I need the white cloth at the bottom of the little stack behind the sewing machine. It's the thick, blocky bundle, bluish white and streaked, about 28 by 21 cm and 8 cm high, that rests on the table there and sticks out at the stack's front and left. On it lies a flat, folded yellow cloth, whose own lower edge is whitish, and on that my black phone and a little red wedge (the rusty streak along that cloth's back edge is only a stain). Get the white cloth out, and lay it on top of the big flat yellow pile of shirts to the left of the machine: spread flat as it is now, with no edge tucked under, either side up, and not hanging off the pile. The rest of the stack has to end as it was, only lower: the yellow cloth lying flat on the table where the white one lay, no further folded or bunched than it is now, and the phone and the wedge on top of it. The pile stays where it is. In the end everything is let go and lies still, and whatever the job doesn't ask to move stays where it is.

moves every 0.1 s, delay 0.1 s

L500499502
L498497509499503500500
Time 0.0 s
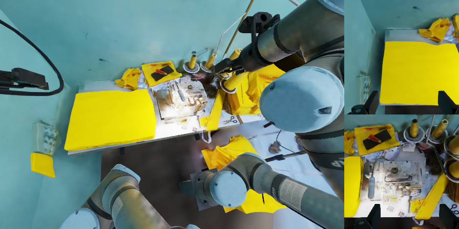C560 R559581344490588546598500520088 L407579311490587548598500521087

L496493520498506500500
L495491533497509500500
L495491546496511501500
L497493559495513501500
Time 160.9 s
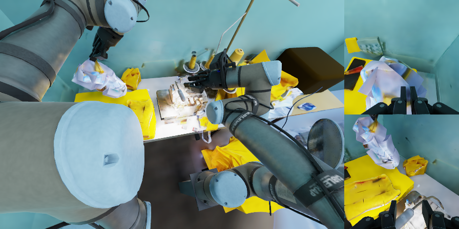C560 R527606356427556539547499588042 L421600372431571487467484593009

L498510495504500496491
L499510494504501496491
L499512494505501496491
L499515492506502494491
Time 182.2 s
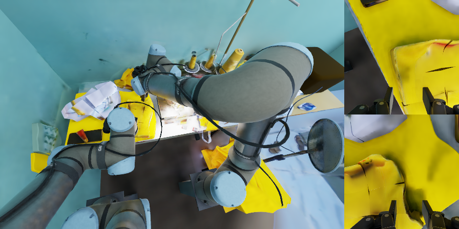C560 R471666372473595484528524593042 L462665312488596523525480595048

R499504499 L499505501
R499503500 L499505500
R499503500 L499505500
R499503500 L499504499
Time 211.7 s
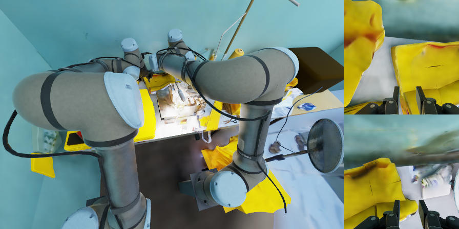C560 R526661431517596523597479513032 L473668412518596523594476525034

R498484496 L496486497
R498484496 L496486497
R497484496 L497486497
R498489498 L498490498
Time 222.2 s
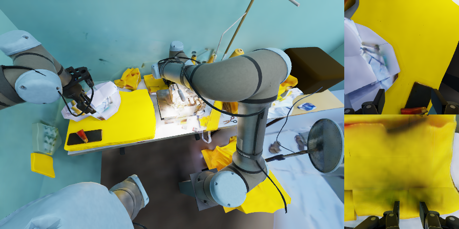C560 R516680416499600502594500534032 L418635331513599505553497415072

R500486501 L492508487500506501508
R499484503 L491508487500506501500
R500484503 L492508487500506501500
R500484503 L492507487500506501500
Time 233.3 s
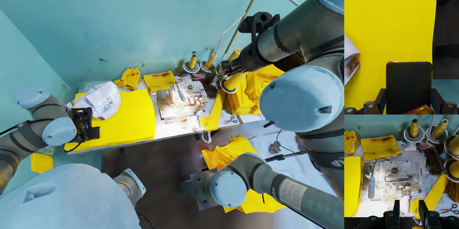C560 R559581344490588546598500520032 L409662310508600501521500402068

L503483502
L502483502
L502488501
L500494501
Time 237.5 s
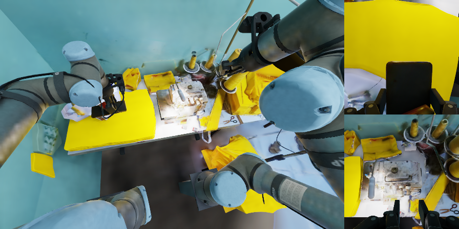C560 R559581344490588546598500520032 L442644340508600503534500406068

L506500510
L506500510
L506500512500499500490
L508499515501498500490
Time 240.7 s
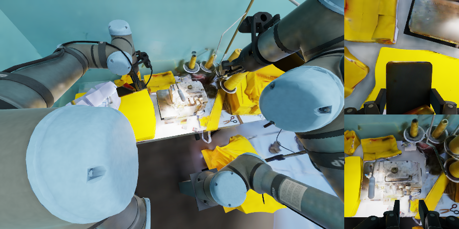C560 R559581344490588546598500520032 L465643377508600505547501412068

L507500510
L507500510
L507500511500499500490
L508500514
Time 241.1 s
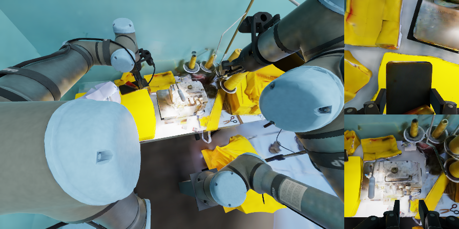C560 R559581344490588546598500520032 L467643382508600505548501412068

L508500513499498500490
L509500514
L509500514500498500490
L509500514
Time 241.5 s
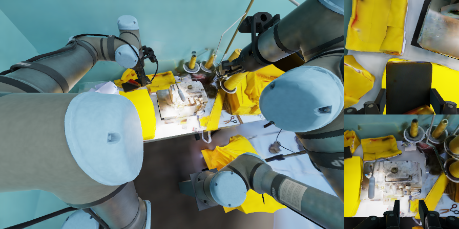C560 R559581344490588546598500520032 L470643387508600505550500413068

L506500510
L507500510500499500490
L507501511500498500490
L509501514
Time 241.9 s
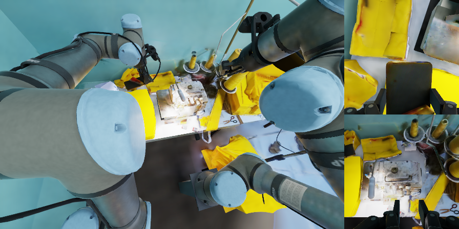C560 R559581344490588546598500520032 L473643391508600505551501414068

L509502514500498500490
L509501513
L509501513500498500490
L509501514
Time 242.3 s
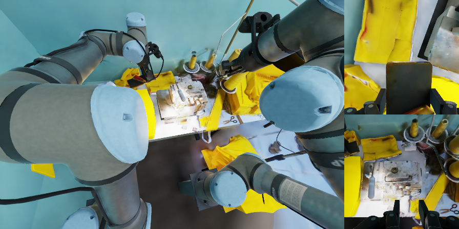C560 R559581344490588546598500520032 L476643396507600506553501415068

L506502509
L507502509499499500490
L508503509
L510504513500498500490
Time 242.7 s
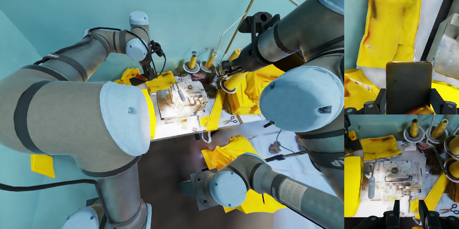C560 R559581344490588546598500520032 L479644399507600505554500416068

L509504512
L510504513
L510503513500499500490
L508503510
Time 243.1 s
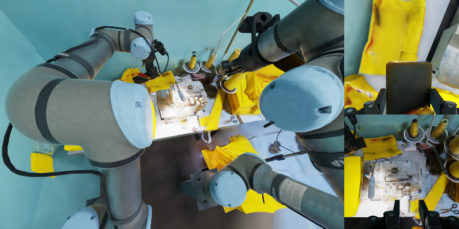C560 R559581344490588546598500520032 L483645404507600506556501417068

L508504510
L509505510
L511506512500499501490
L510506511
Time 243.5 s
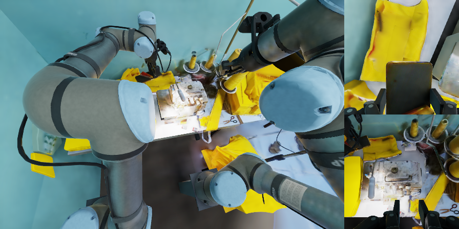C560 R559581344490588546598500520032 L486646408507600506556501417068

L510506511
L508505509
L509506509
L509507509501499500490
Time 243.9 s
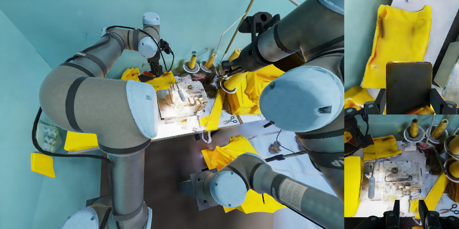C560 R559581344490588546598500520032 L489648411506600506557501418068

L510508510
L510507511
L511507511
L509506509
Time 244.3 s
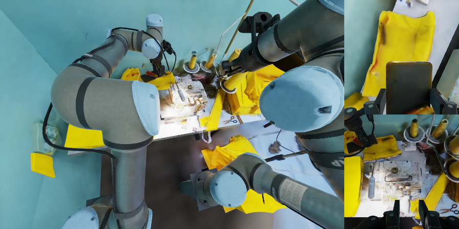C560 R559581344490588546598500520032 L493651415506600507558502418068

L509507508
L509507509500499501490
L511509510
L511508510
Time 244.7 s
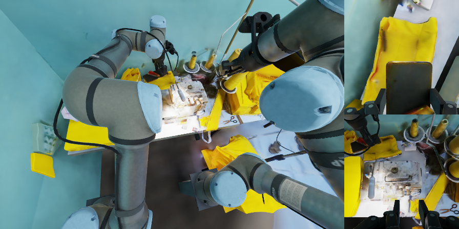C560 R559581344490588546598500520032 L496653419506600507558503419068

L510509510
L509507508
L508508508501499500490
L509509508
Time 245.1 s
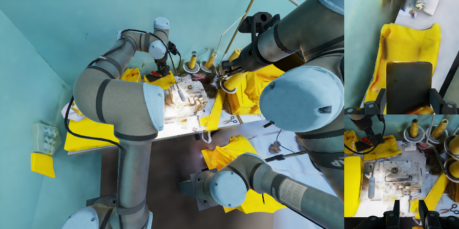C560 R559581344490588546598500520032 L499655422506600507558503419056

L510511509501499500494
L510510509
L500500500
L500500500
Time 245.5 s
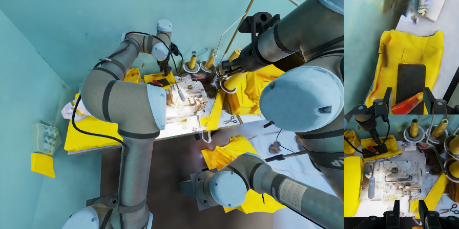C560 R559581344490588546598500520032 L502658425506599509559504419050

L499499499
L501501503
hold
hold
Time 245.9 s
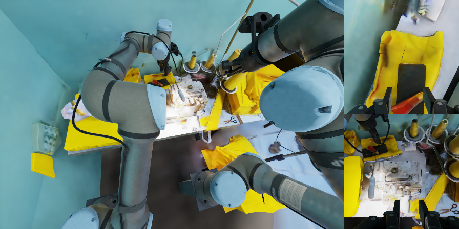C560 R559581344490588546598500520032 L502658424506599509559504419050

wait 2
L500507498499501501514
L500512496498502502514
L500516495498502503513
L500513496498502502500
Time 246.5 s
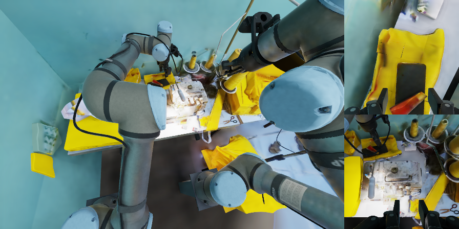C560 R559581344490588546598500520032 L502661423504600507558503418064

L499513496498502502515
L499514496498502502515
L499516495498502503514
L500513496498502502500
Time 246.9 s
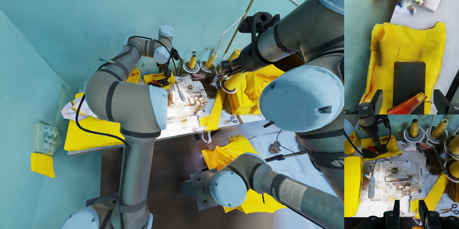C560 R559581344490588546598500520032 L502666422501600505556503417079

L500513497498501502506
L500514498499501501506
L500516498499501501505
L500512498
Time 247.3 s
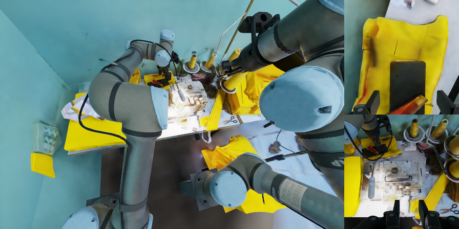C560 R559581344490588546598500520032 L502671421499600503555503416085

L500513499
L500514500
L500517500
L500515499
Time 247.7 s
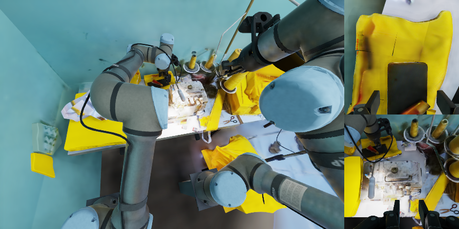C560 R559581344490588546598500520032 L502675421499600503554503416085

L500513499
L500512500
L500512500
L500508500
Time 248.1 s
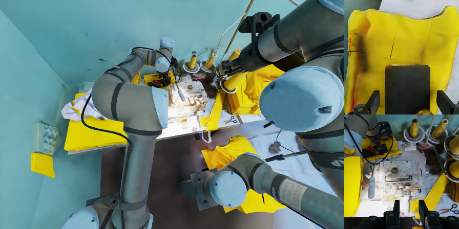C560 R559581344490588546598500520032 L502680421499600503554503416085

L500504499
L500501500500500501466
L500501500500500501466
L500501500500500500467
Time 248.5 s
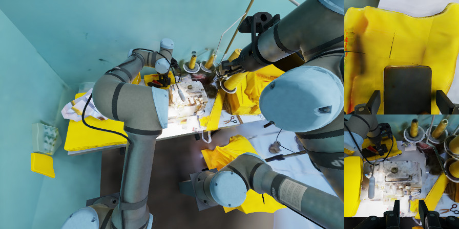C560 R559581344490588546598500520032 L501681421498600503554503416069

L500501500500500500481
L500501500500500500481
L500500500500500500481
hold
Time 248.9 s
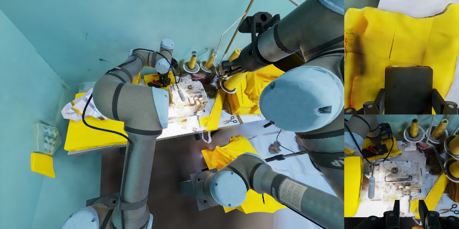C560 R559581344490588546598500520032 L502681421499600503554503416069

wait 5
L500494500501499499490
L500488500502497498490
L502486503503497497490
L503486507503497498490
L504491508502498499490
L504493508
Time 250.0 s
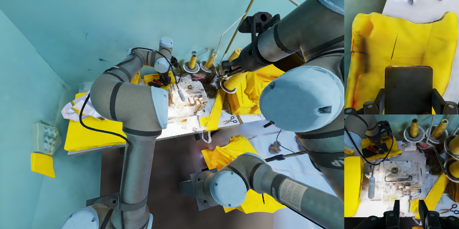C560 R559581344490588546598500520032 L503677422502600506558504418069

L504498506501499499490
L504499506
L504499505
L503499505
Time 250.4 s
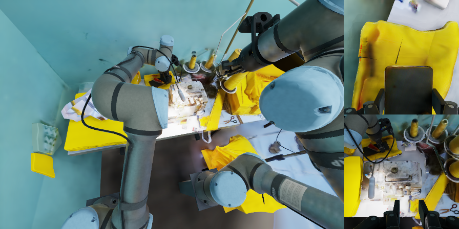C560 R559581344490588546598500520032 L504676424502600506558504419069

L503499503
L502499503
L502499503
L503499504
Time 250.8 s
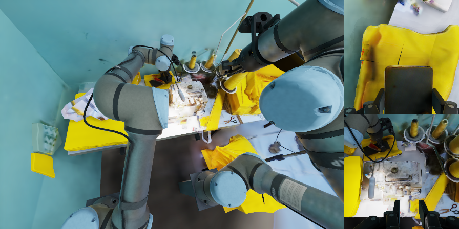C560 R559581344490588546598500520032 L504676425502600506558504419069

L503499503501500500490
L502500503
L502499503
L502497503
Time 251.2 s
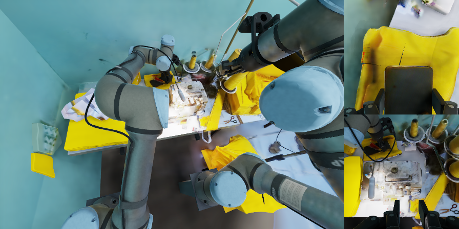C560 R559581344490588546598500520032 L505676426503600507558504419069

L502499502501499500490
L502499502
L502499503
L503499503
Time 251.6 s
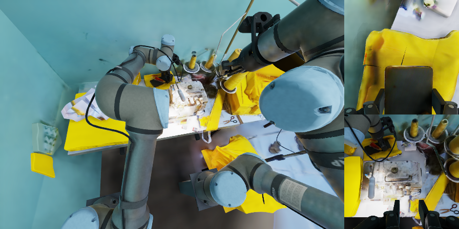C560 R559581344490588546598500520032 L506676427503600508559505419069

L502499503
L502499503
L501499502
hold
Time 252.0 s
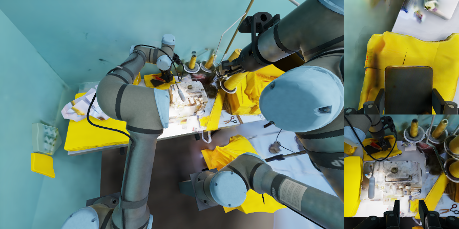C560 R559581344490588546598500520032 L506676428503600508559505419069

hold
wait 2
L501501500501500498490
L501503501
L500503500502500497490
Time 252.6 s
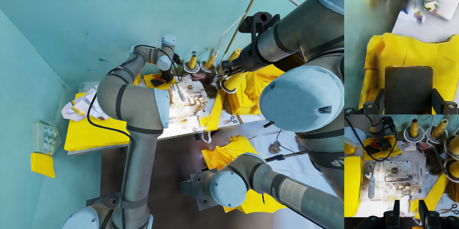C560 R559581344490588546598500520032 L507677428504600508559504419069

L498500502
L498501500502500498490
L499499501
L499500501501500498490
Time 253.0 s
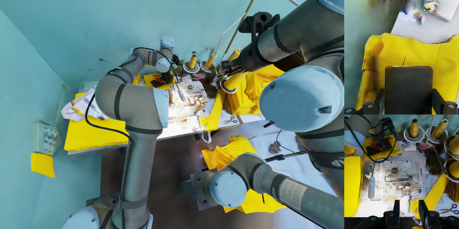C560 R559581344490588546598500520032 L507679428506599510559505420069

L499499501
L499500501
L499501500501500499490
L499501501
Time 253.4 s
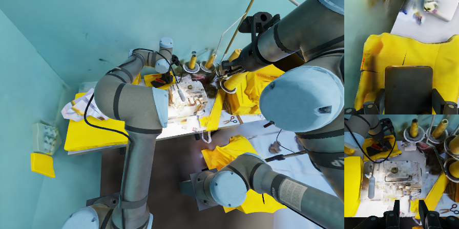C560 R559581344490588546598500520032 L507679428507599511559504420069

hold
L499499501
L498500501
L498501501
L498502500
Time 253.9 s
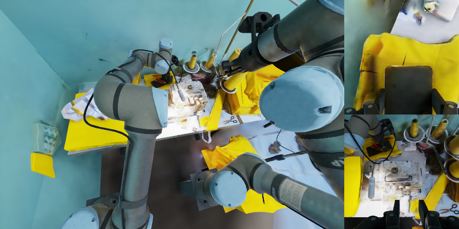C560 R559581344490588546598500520032 L507680428508599511559504420069

L499502500
hold
hold
hold
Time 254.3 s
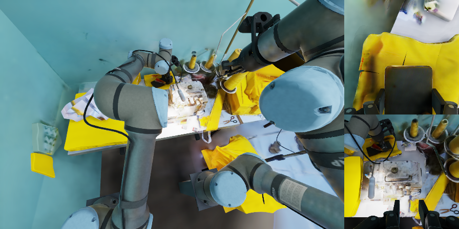C560 R559581344490588546598500520032 L507680428508599511559504420069

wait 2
L499500501500500499514
L499500501501500499514
L499500500501500500514
L500500499500500500507
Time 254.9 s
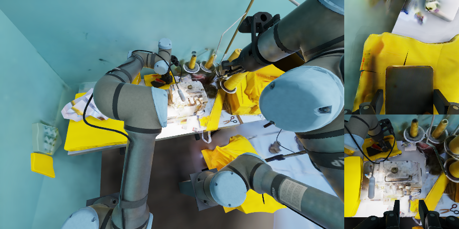C560 R559581344490588546598500520032 L506681428509599512559504420083

L501496500
L502497500
hold
hold
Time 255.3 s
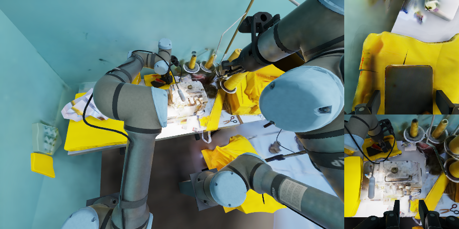C560 R559581344490588546598500520032 L507680428509599512559504420083

hold
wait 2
L499494500
L499488500
L498483500
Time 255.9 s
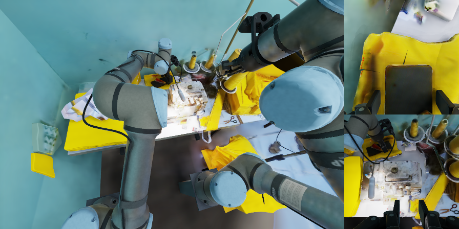C560 R559581344490588546598500520032 L507679428509599511559504420083

L498484501
L498484500
L497484499
L496483499
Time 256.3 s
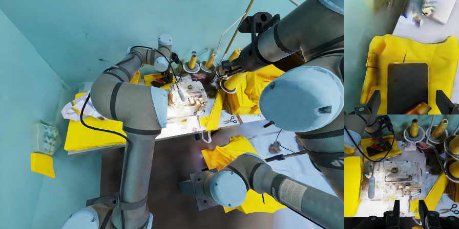C560 R559581344490588546598500520032 L506673427509599512559504420083

L496483499
L496484498
L497483498
L496483498
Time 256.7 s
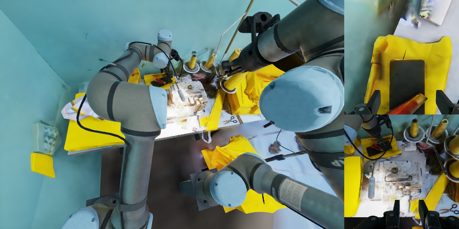C560 R559581344490588546598500520032 L505667427509599512559504420083

L497489499
L497488499
L497487499
L496483498
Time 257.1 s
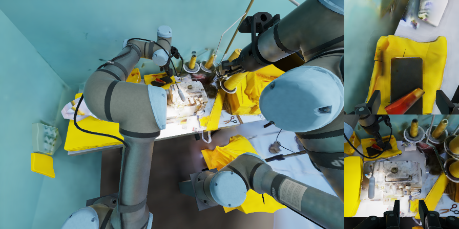C560 R559581344490588546598500520032 L505662426509599512559504420083

L496483498
L497483498
L497483498
L496483498
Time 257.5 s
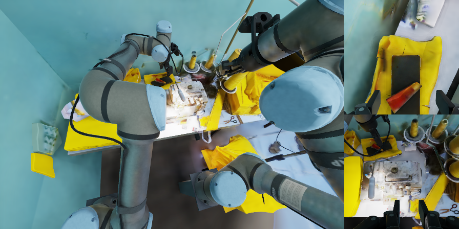C560 R559581344490588546598500520032 L504657424509599511559504420083

L496485499
L497492500
L499497501
hold
